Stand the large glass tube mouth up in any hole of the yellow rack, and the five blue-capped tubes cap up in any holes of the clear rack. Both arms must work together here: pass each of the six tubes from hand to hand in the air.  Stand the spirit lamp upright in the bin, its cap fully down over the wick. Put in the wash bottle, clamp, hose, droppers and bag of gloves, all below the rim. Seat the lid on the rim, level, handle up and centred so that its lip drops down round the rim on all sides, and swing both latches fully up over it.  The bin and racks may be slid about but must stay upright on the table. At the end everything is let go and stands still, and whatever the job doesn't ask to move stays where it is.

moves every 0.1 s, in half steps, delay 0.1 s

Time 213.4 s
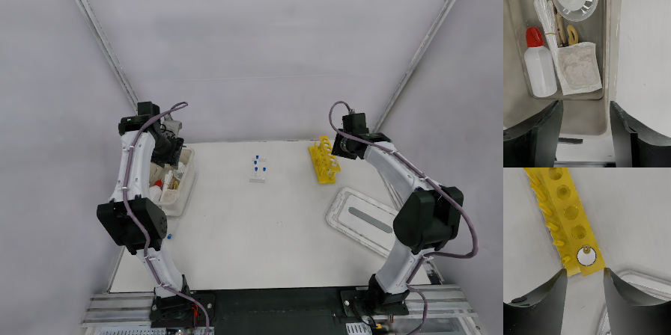C551 R585657395522568570595500470033 L421647371497589545599510488044

L511546525498492500500
L509550525498494500500
L511546525
L511538527
L509534527
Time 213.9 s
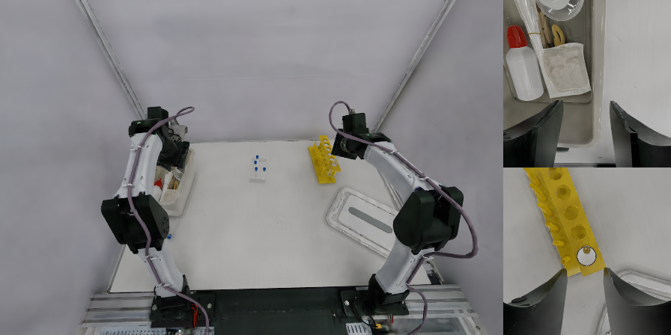C551 R585657395522568570595500470033 L424653372498591542599507490044

L507532524
L507528524502496502500
L507528522
L505522522
L503524520
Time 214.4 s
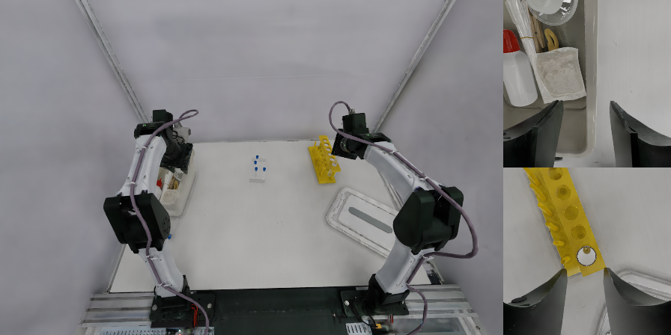C551 R585657395522568570595500470033 L426656373498591542599506491044

L501522518
L499520516
L497520516
L497518516
L499518514
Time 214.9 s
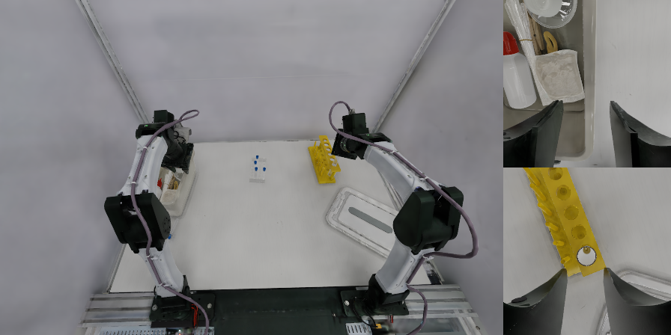C551 R585657395522568570595500470033 L427657374498590543599506491044

L499514510
L500506504
hold
L498496500
L500496498
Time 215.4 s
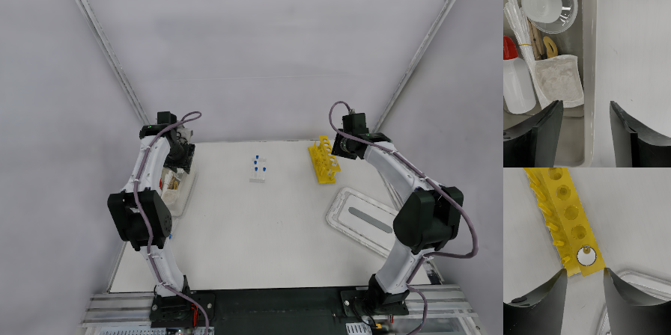C551 R585657395522568570595500470033 L427660376497591542599507492044

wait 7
L498514498
L500530498
L498544500
L498540504
L497520512510500501500
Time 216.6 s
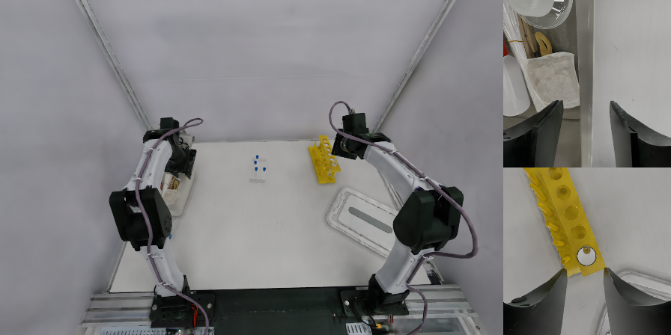C551 R585657395522568570595500470033 L427666374497592538599507492044

L497506516512500501500
L497492516514500501500
L497486514514500501500
L499484510510500501500
L500480508510500501500
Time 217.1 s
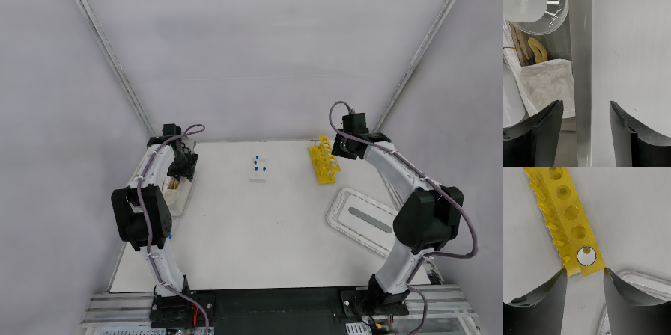C551 R585657395522568570595500470033 L427673375497592539599507492044

L500476508510500501500
L500478506510500501500
L500478504508500500500
L500478504508500500500
L500480504506500500460
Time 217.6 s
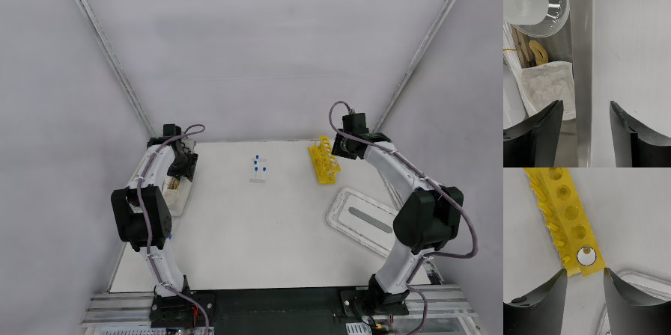C551 R585657395522568570595500470033 L427672375497592540599507492044

L500486504504500500460
L500494502502500500470
L498496502502500500488
L498496502502500500488
L498496502502500500488
L498496502
L498496502
L510496509502504500490
L521496515502506500490
L543496518502514500490
L565496524502522500490
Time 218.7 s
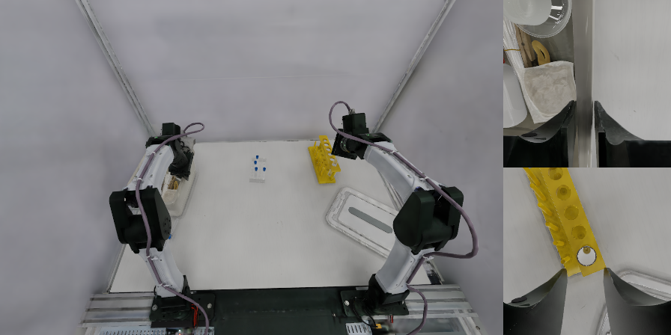C551 R585657395522568570595500470033 L427670375497591542599507492014

L587496515502532500490
L598496505502540500490
L574496502502534500490
L569496484502536500490
L568496468502538500490
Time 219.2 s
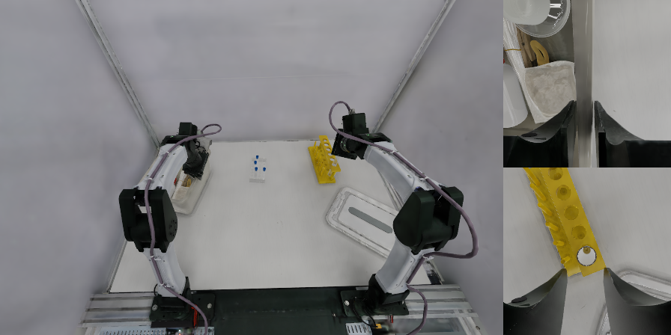C551 R585657395522568570595500470033 L441670376504591542597507477014

L558496465502534500490
L569498456500538500490
L571498452502540500490
L558498459502534500490
L561498451502536500490
